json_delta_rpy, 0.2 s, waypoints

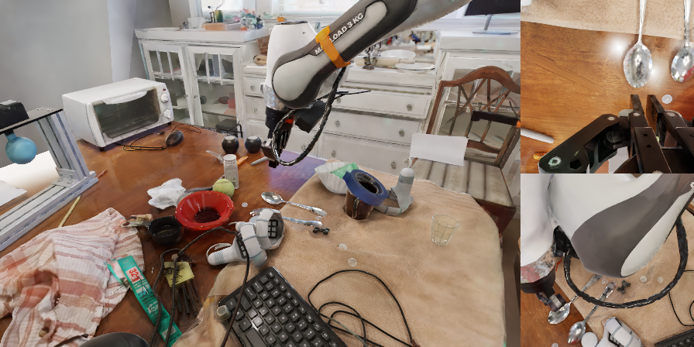R 713 -72 129, 14 -2 -99, -5 100 -2, 12. Camera 373 514 513, 47 -71 -53, -84 -53 -3

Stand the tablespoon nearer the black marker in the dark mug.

{"arm": {"position": {"x": 3.5, "y": 4.7, "z": -41.1}, "rotation": {"roll": 0.3, "pitch": 4.1, "yaw": 1.0}, "grip": 0.60}}
